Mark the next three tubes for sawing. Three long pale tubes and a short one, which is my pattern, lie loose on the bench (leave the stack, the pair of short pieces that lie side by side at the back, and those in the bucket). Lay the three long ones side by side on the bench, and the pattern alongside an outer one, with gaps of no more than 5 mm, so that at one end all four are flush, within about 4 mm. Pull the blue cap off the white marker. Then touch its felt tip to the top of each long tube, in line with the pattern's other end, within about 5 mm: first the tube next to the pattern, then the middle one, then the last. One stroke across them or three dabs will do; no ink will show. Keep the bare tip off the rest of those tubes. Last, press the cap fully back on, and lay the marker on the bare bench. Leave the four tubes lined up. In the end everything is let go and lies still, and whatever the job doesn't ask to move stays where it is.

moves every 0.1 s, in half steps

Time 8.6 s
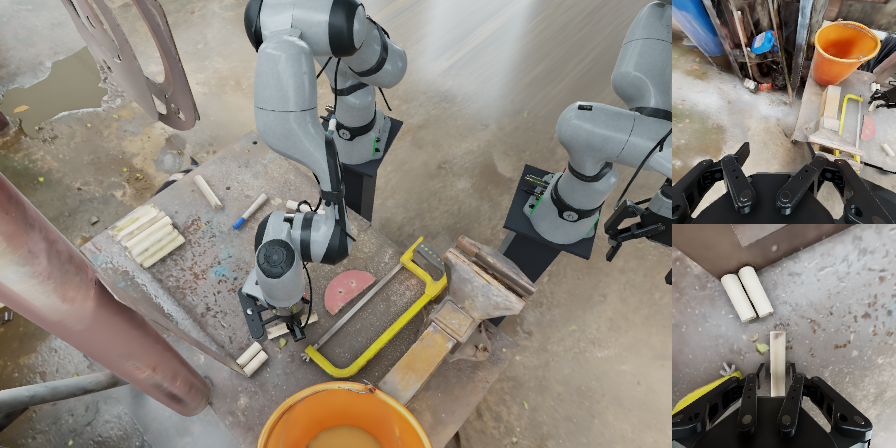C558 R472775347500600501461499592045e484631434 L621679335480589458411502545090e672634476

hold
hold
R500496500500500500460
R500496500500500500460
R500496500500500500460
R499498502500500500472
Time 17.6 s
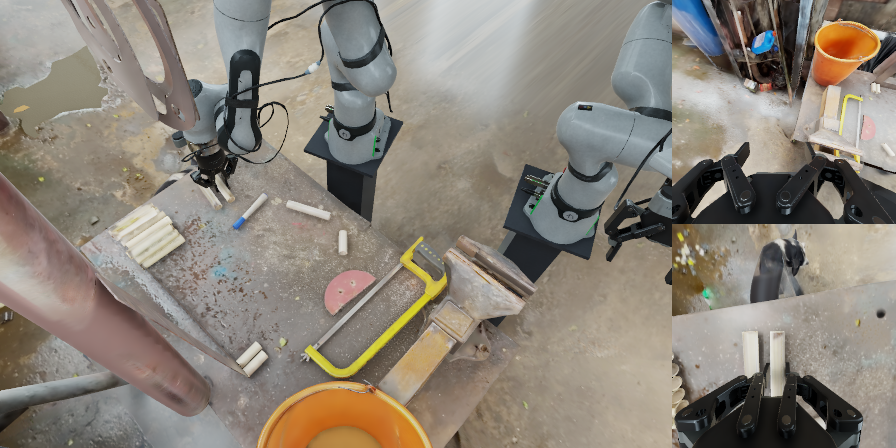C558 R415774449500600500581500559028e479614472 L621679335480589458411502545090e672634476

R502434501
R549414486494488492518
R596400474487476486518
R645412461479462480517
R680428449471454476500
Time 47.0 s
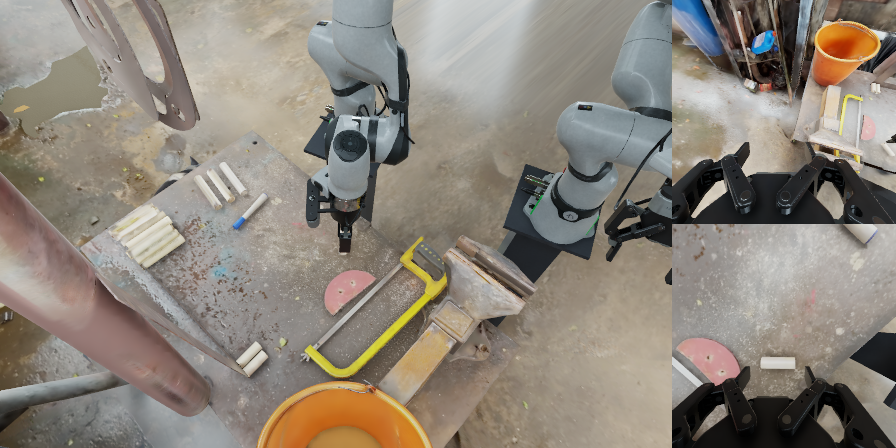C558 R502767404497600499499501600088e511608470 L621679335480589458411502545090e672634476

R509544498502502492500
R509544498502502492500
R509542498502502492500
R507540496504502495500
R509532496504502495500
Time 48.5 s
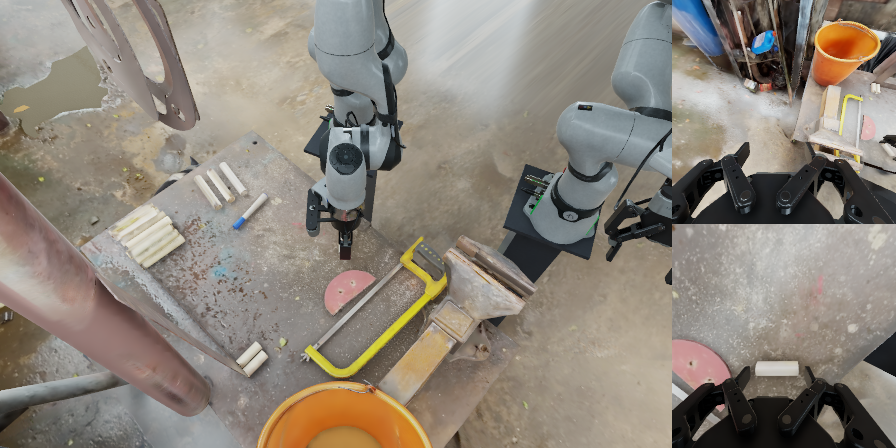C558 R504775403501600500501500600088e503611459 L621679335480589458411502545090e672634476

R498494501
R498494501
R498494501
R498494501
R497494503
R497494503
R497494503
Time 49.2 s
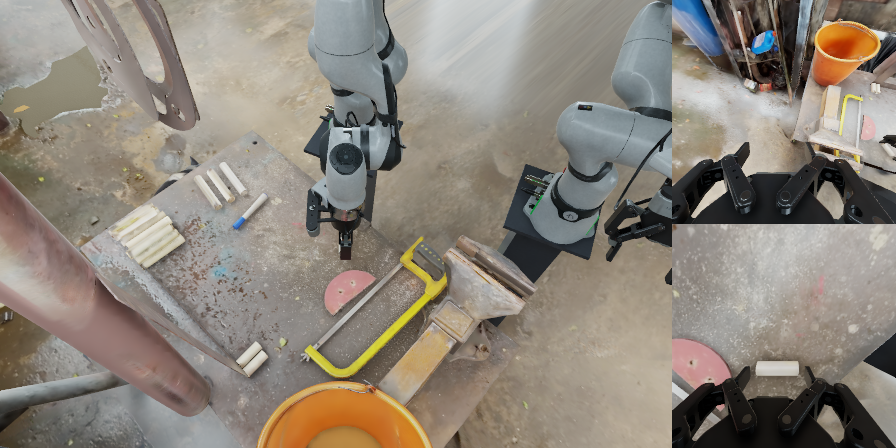C558 R504775403501600500500500600088e503611459 L621679335480589458411502545090e672634476

R497494503499500502460
R497494503499500502460
R497494503500500500460
R498496506500500500460
R500498506502500501460
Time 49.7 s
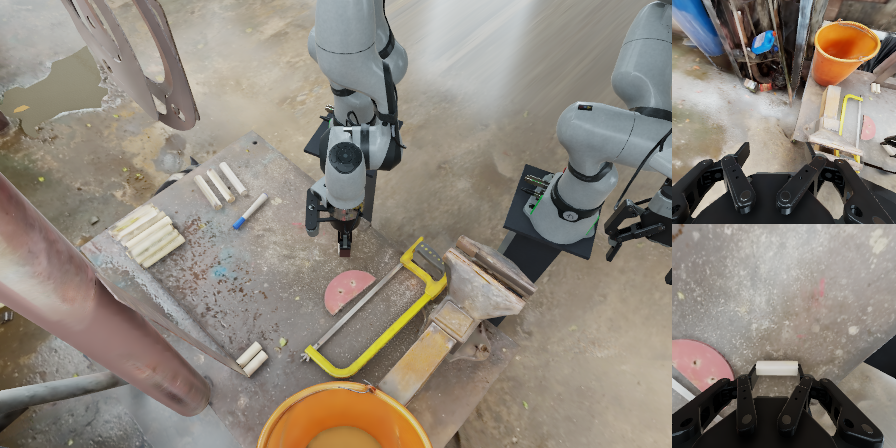C558 R503774403500600500500500600064e504611460 L621679335480589458411502545090e672634476

R502500507502500501460
R503500505502500501460
R503500503
hold
hold
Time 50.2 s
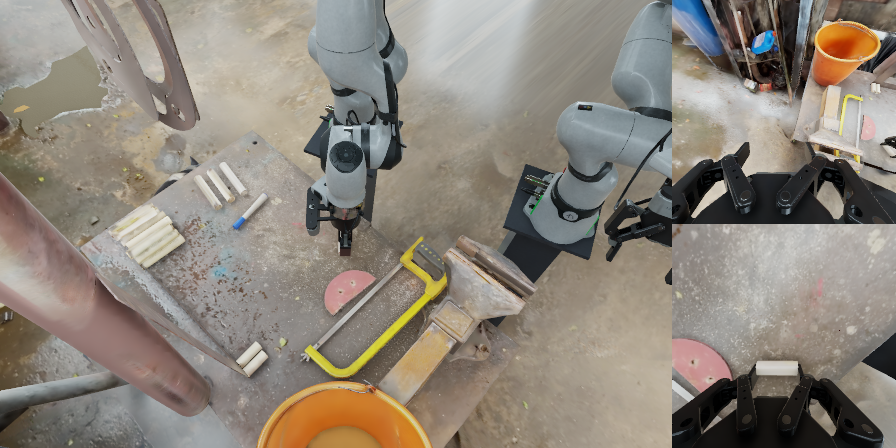C558 R504774404500600500499500600064e504611461 L621679335480589458411502545090e672634476

hold
R495484505
R488470507
R453450535500496500490
R415434562498492501490
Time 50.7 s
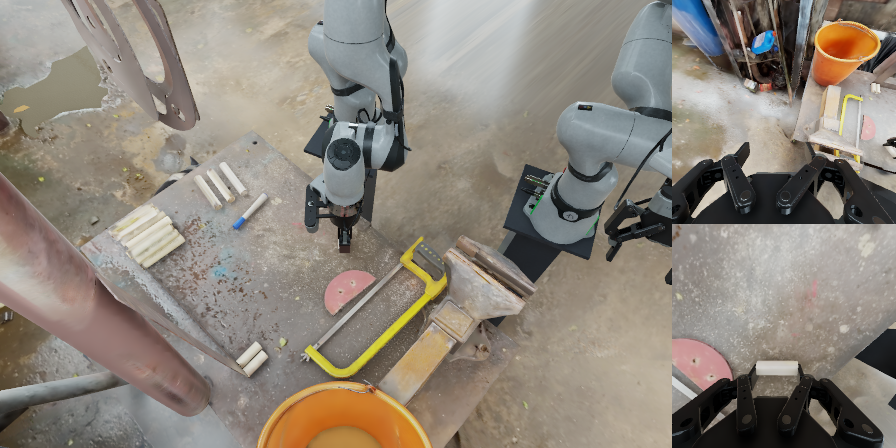C558 R502771406502600502500498600064e508609466 L621679335480589458411502545090e672634476

R383436586497480503490
R366442603496472505490
R362456610497468503490
R362468610497466503490
R361482614499462504490e677544459
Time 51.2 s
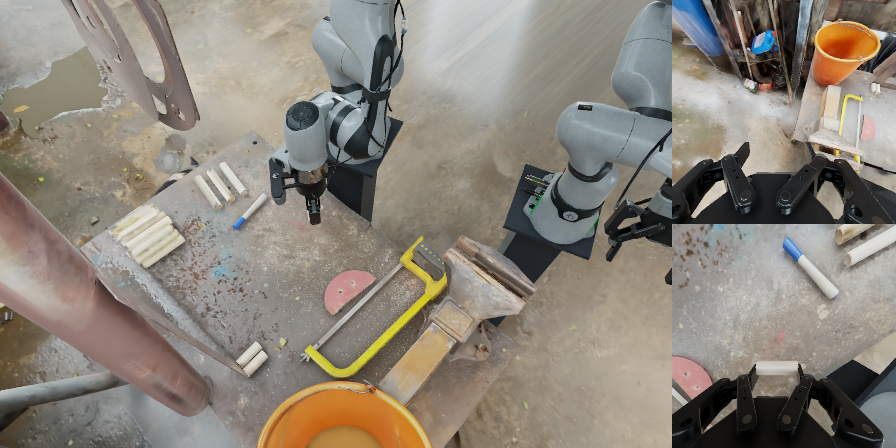C558 R481762421502600500484501599064e522607482 L621679335480589458411502545090e672634476

R352490624501458504490e643544425
R340496637501454504490e573528414
R332498645501454502490e501510419
R337502640500456500490e429492433
R355508622499460496490
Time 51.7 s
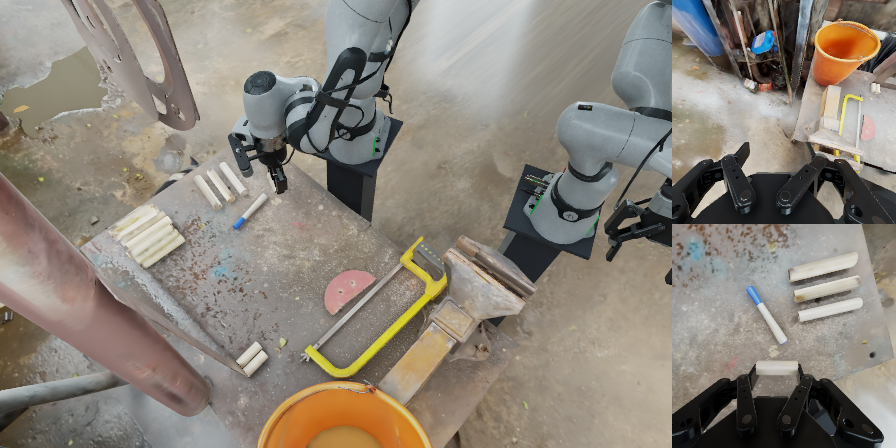C558 R454760446498600502459497591064e532611472 L621679335480589458411502545090e672634476

R367516601497460495490
R371524579495460495490
R381538555491470494490
R389548542488482492490
R415552516486490492490
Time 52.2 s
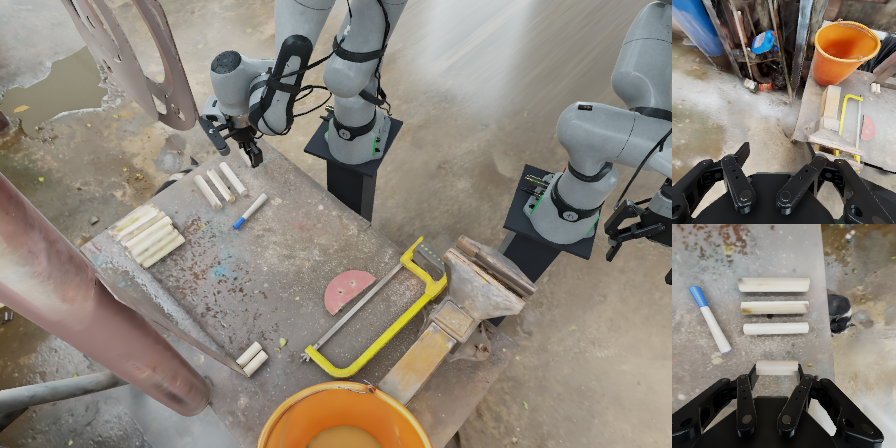C558 R435762466498600507442493582064e512608470 L621679335480589458411502545090e672634476

R436552497483494493490
R456540480485498496490
R469528471488500499490
R473516470489500501490
R474510474491500502490
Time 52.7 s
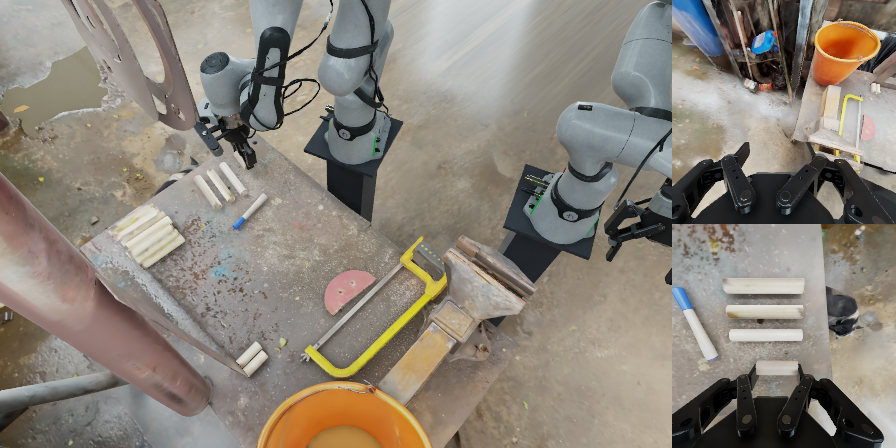C558 R431767468501600503441498581064e497608476 L621679335480589458411502545090e672634476

R475508477493500502490
R475508477493500502490
R481510478492500500490
R490512483492500498490
R498512491492500498490
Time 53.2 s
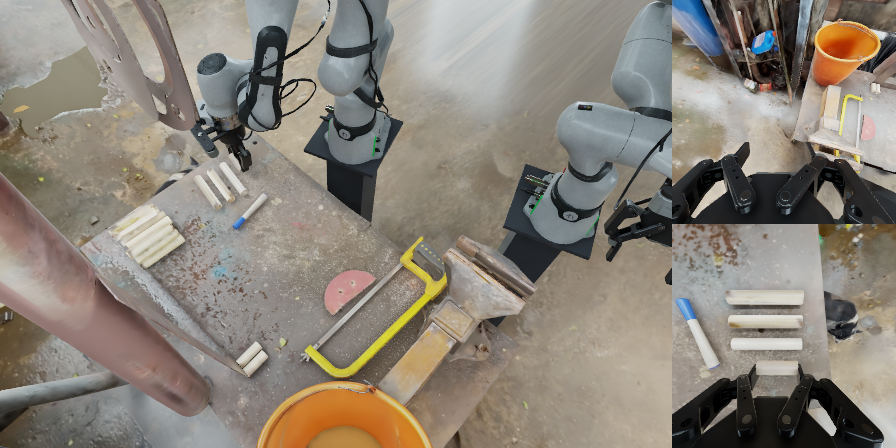C558 R428767465499600501441498581064e494608478 L621679335480589458411502545090e672634476

R501510496
R504504501
R503500505
R500496506
R501496504
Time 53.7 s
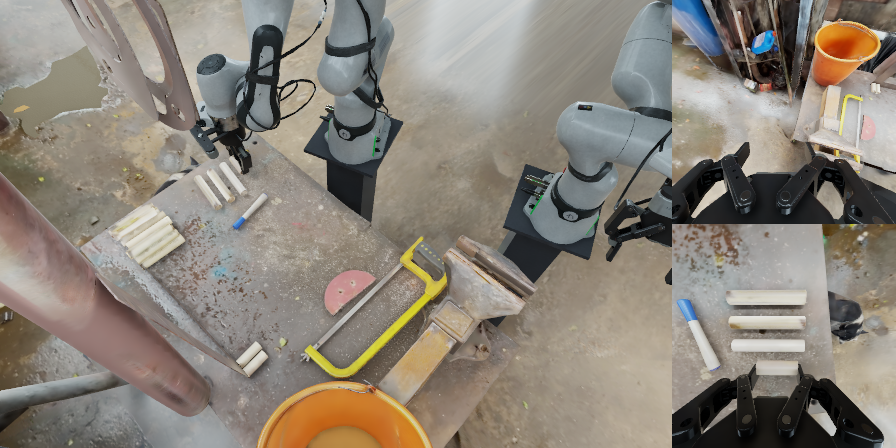C558 R428769464500600499441501581064e492609479 L621679335480589458411502545090e672634476

R501496502
R501496502
R501496502
R501496502
R501496502
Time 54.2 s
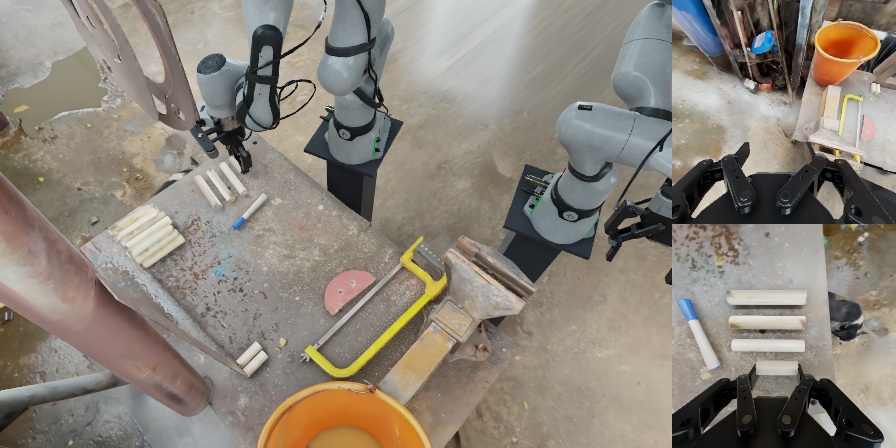C558 R428769465500600499441501581064e491609480 L621679335480589458411502545090e672634476

R501496502
R499506502
R497518503
R497528503
R499538502501500498490
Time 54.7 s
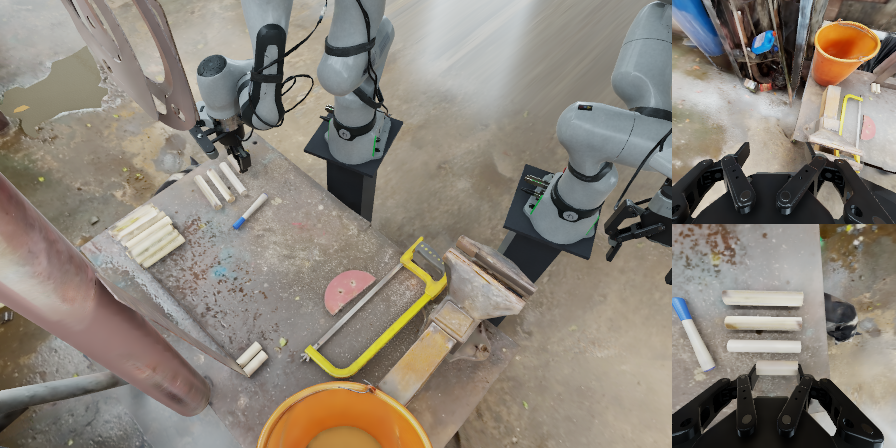C558 R427769466498600502439497580064e490609481 L621679335480589458411502545090e672634476

R504540495
R505536489493502494490
R496528478493502496490
R487520472495502496490
R482514468
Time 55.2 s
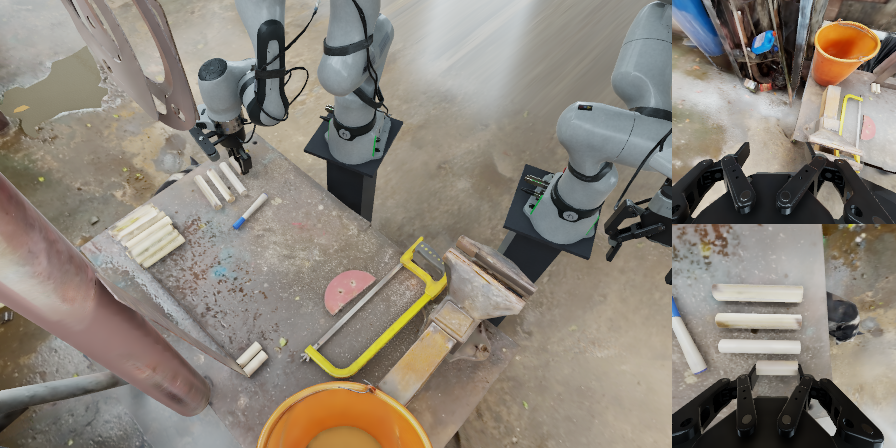C558 R426772466499600501440498580064e484610486 L621679335480589458411502545090e672634476

R482512468
R483514472
R484514475
R484516477
R485516477500502494490
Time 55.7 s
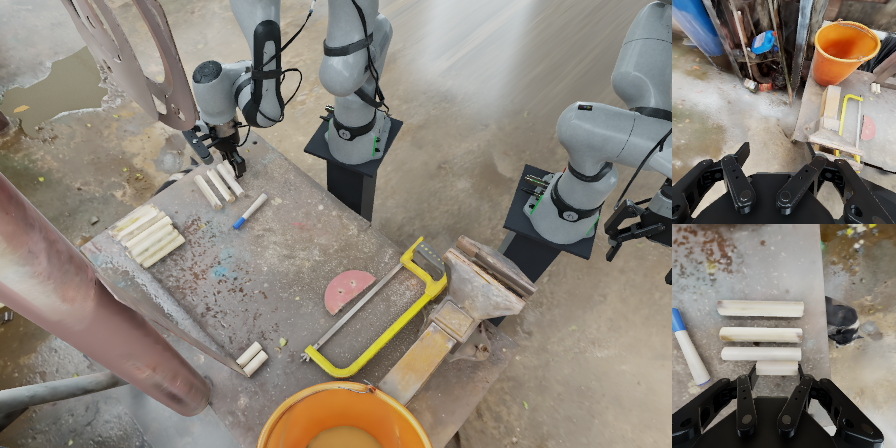C558 R422772463497600500440498580064e482611486 L621679335480589458411502545090e672634476

R491516481500502494490
R490518483500502494490
R490518483
R492516485
R492516483
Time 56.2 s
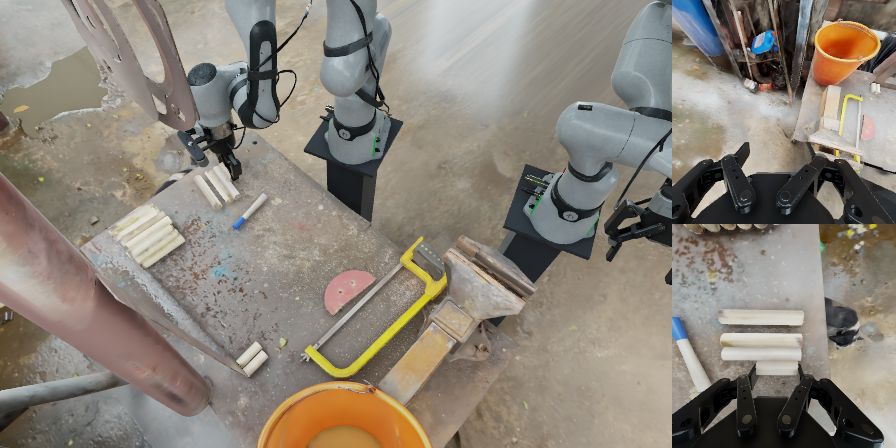C558 R420772461498600500440499580064e480612487 L621679335480589458411502545090e672634476

R490516483
R492516485
R495518488
R498518491
R502518494
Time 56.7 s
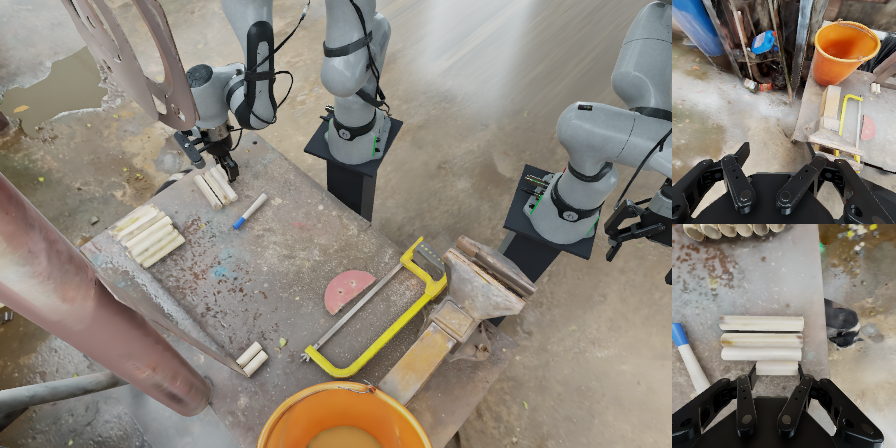C558 R418772459498600500440499580064e478612487 L621679335480589458411502545090e672634476

R504516495
R504516495
R502514494
R500510494
R499506496
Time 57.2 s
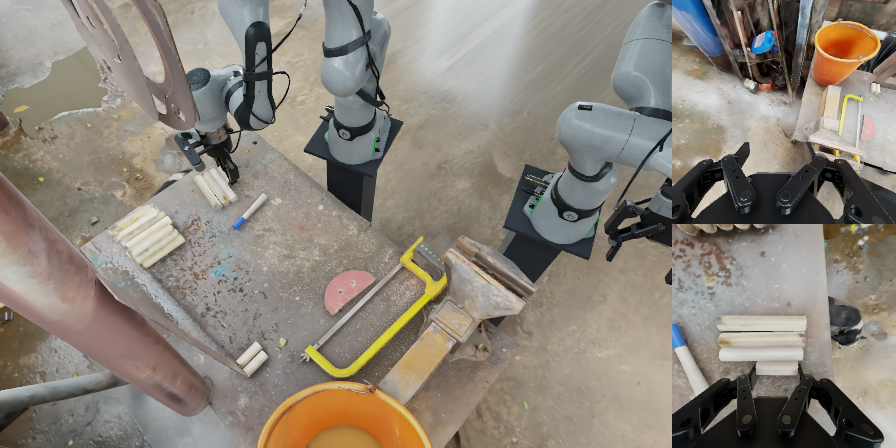C558 R419774459500600500440500580064e476614489 L621679335480589458411502545090e672634476

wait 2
R501496502
R501496502
R501496502
R501496502
R501496502
R501496502
R501496502
R501496502
R503496505
R505496505
R506496508
R508496508
R508482508
R508466508
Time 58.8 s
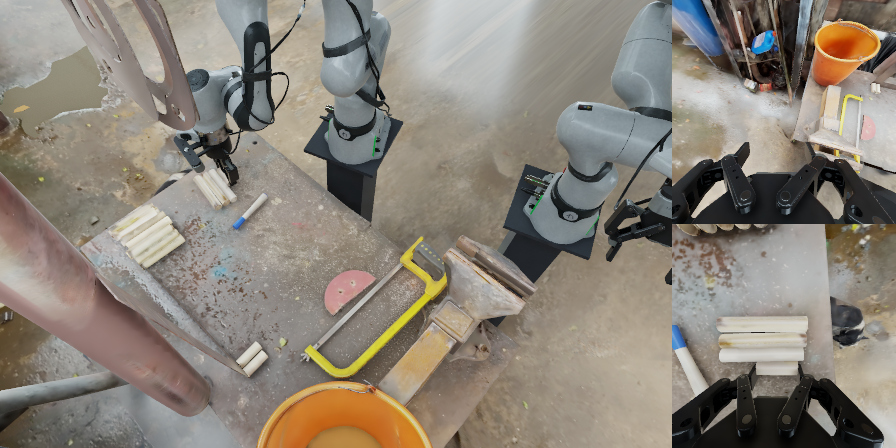C558 R419774458501600499440501580064e476614488 L621679335480589458411502545090e672634476

R508452508
R508442515
R496444522503468503490
R486450527503438503490
R472464528503416503490
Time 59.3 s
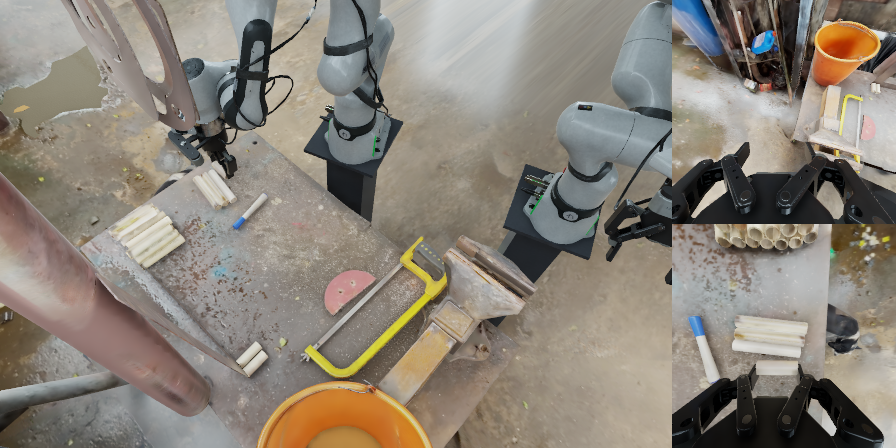C558 R417766459500600500426500567064e485610484 L621679335480589458411502545090e672634476

R462474525502408501490
R451484520499404498490
R444490516499402498490
R438498514497400497490
R437508510495400495490
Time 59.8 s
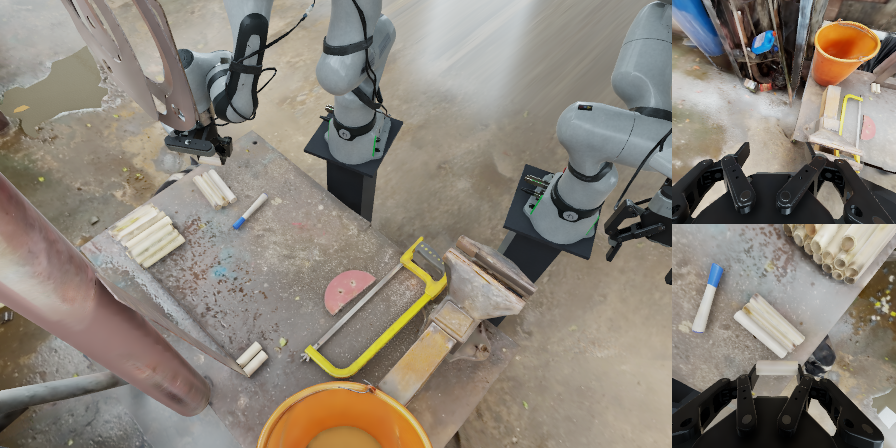C558 R409761463497600504401497510064e486610484 L621679335480589458411502545090e672634476

R438520506494398492490
R437526504492398492490
R444534499490408491490
R449538498490416491490
R464538496490436491490
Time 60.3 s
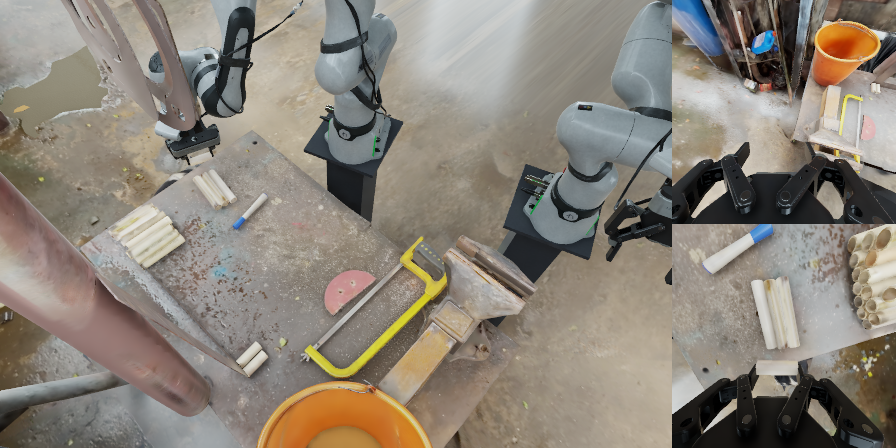C558 R400763465498600504412500452064e478613491 L621679335480589458411502545090e672634476

R475536493491452494490e446530539
R484528491491472494490e460522526
R488520491493484496490
R489514489494490498490
R491510487494492498490
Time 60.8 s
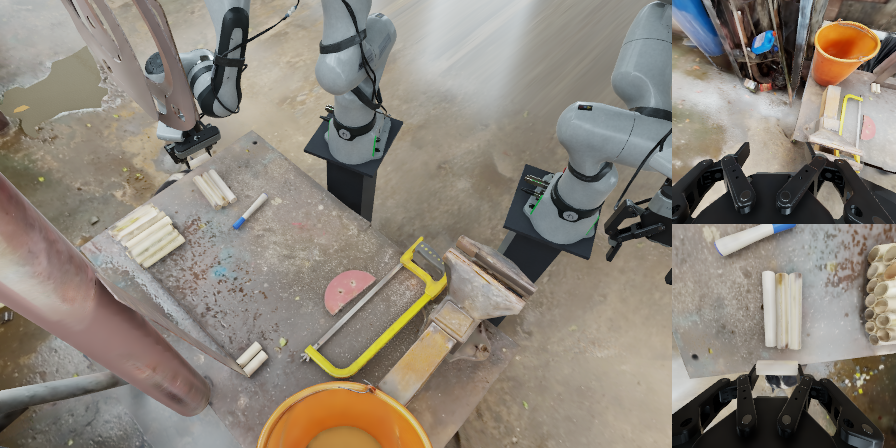C558 R399766466499600502420501440064e474615495 L621679335480589458411502545090e672634476

R491510489494494498490
R490510491494496498490
R492512492494498498490
R494510492494498498490
R496508493
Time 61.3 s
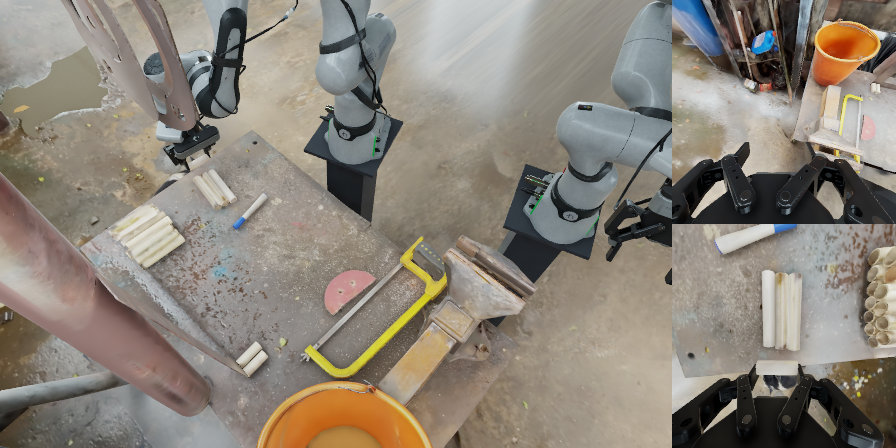C558 R398767465500600501422500438064e472616495 L621679335480589458411502545090e672634476

R498504493
R499500496
hold
R500496500
R501496502
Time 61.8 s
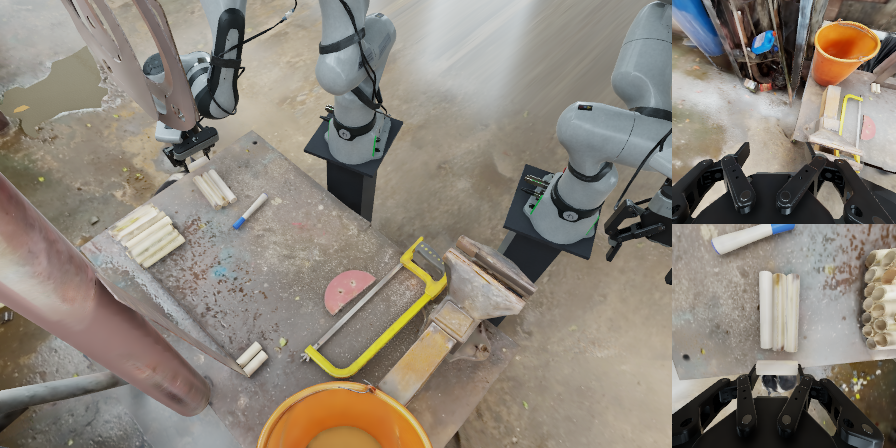C558 R397768464500600499422500438064e471617496 L621679335480589458411502545090e672634476

R501496502
R501496502
R501496502
R501496502
R501496502
R501496502
R501510502
R501524502
R503524503
R504534499
R504538495
R504538493
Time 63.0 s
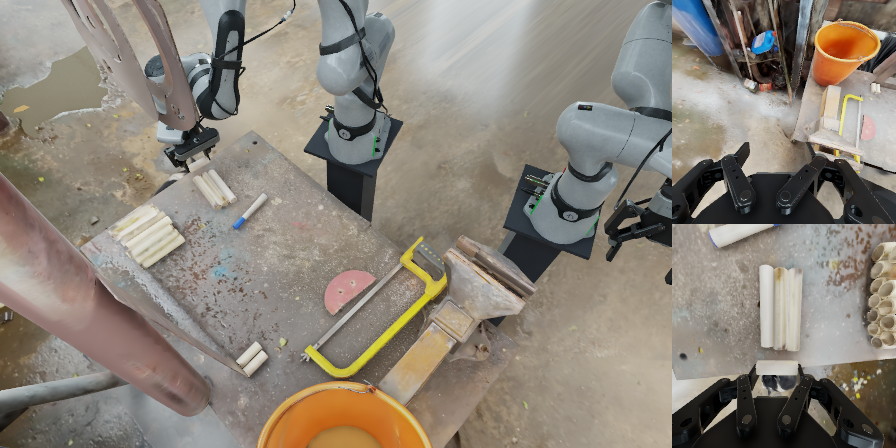C558 R397770465500600500422500437064e469618496 L621679335480589458411502545090e672634476

R504534493
R502530494
R500524492
R503520488
R504516485
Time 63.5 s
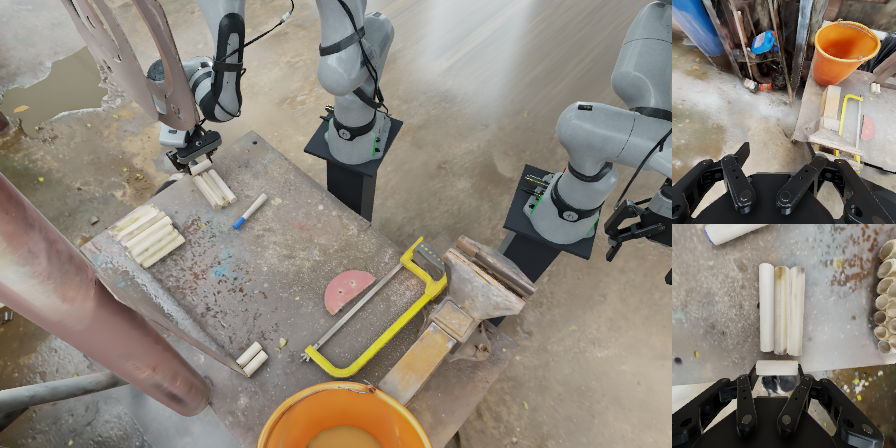C558 R398772465500600499422500437064e468619497 L621679335480589458411502545090e672634476

R507516483
R509514484
R511514484
R509514488
R508514492
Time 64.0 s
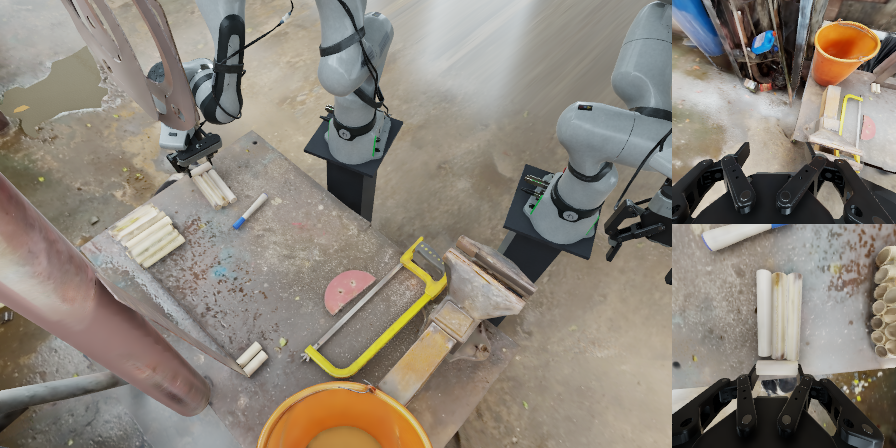C558 R399772463500600499422500437064e467619496 L621679335480589458411502545090e672634476

R508514494
R507514496
R505514495
R503512497
R501506498
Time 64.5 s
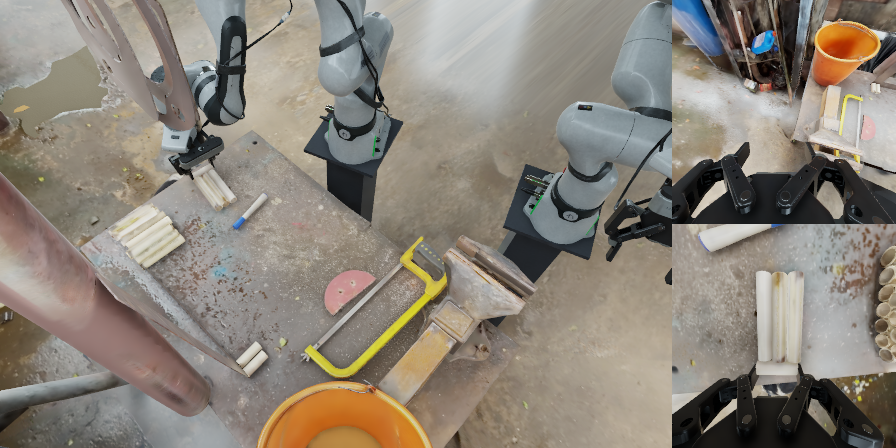C558 R400774462500600500422500438064e466619497 L621679335480589458411502545090e672634476

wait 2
R496498501
R496498501
R496498501
R496498501
R496498501
R498498501
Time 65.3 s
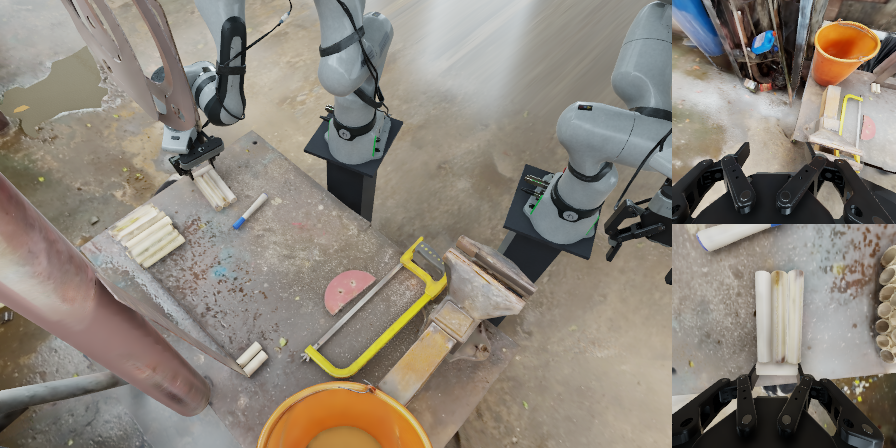C558 R400774462500600499422499438064e466620497 L621679335480589458411502545090e672634476

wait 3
R496498505
R493498511
R489498516
R489500518
R492486514
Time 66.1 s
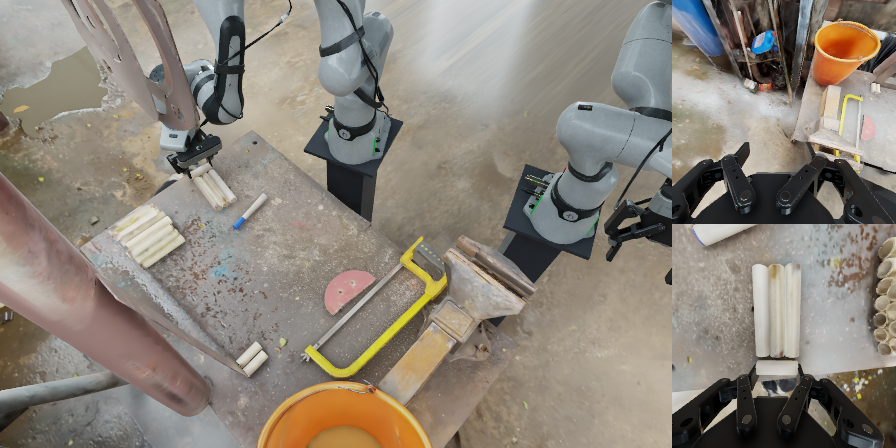C558 R398774463499600500421499439064e466620497 L621679335480589458411502545090e672634476

R497472512
R502458509
R506446508
R523440508501528496490
R540440507503558497490
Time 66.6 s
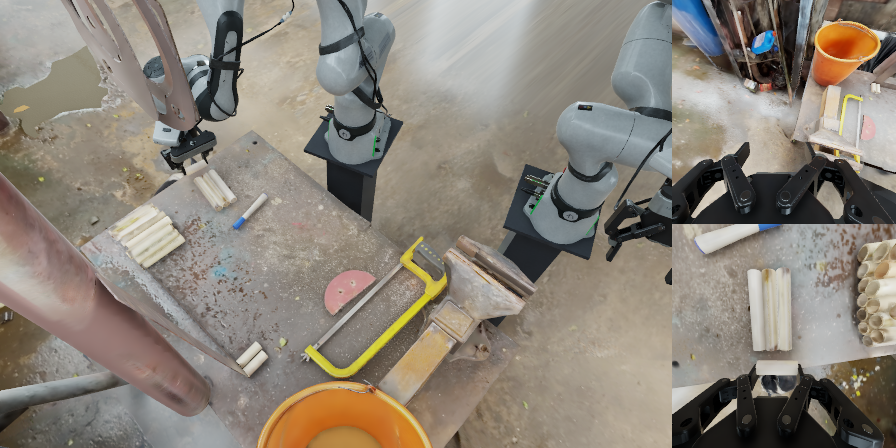C558 R395769462499600497417498444064e469618497 L621679335480589458411502545090e672634476

R561450506504582495490
R579462505505592495490
R587472507505596495490
R589480508507598498490
R586486505506600500490
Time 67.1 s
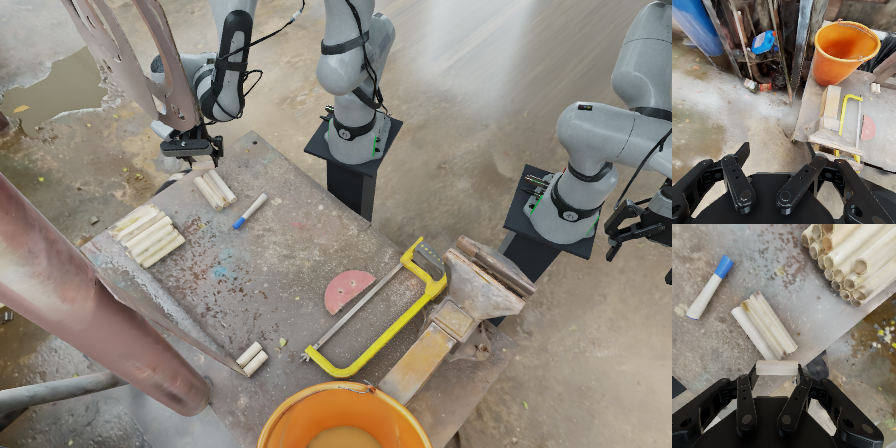C558 R405765461501600498400501501064e478613489 L621679335480589458411502545090e672634476

R582490502506600502490
R578496503504600501490
R576500504504600501490
R564508507504592501490
R556516509504586501490
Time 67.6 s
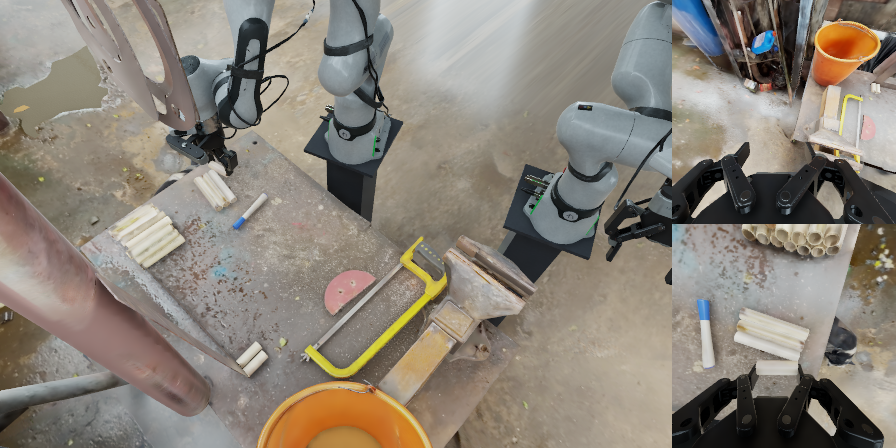C558 R417766458501600499420502560064e485610484 L621679335480589458411502545090e672634476

R541516511503566503490
R528514512503548503490
R518508511503526503490
R513504512502514501490
R509504511
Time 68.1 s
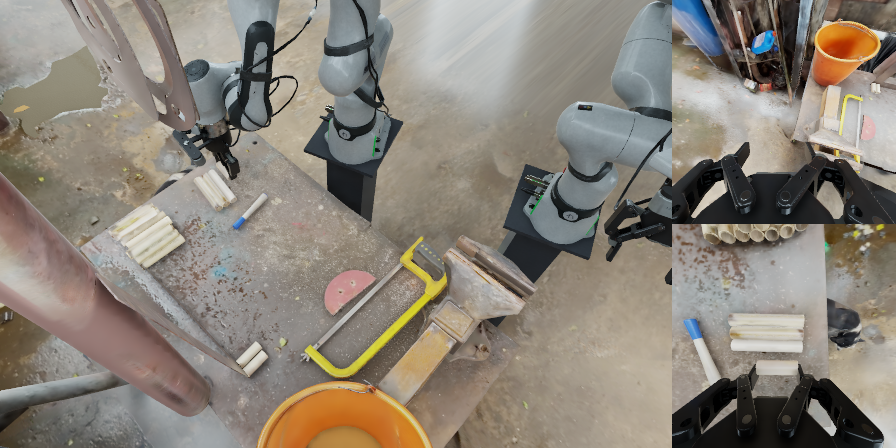C558 R420768459500600500437500578064e485610483 L621679335480589458411502545090e672634476

R509502511
R510502509
R510502509
R510502509
R509502506
